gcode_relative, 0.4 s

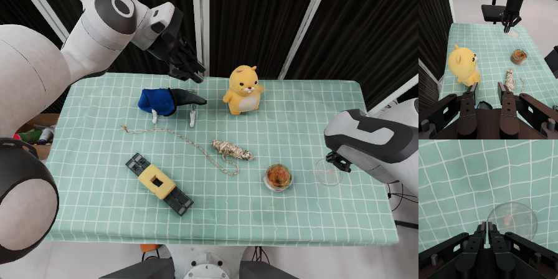R 438 -395 93, 2 12 -99, -98 17 0, 4. L 632 29 256, -18 -70 -69, -98 13 12, 34. Camera 199 -15 845, 36 1 -93, 2 -100 0

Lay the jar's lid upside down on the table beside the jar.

T1 G91 G1 X-0.3 Y-2.5 Z-38.5 A-3.2 B0.8 C0.3 S0.0
T2 G91 G1 X36.5 Y-22.6 Z-29.1 A2.4 B-4.9 C-1.4 S33.7
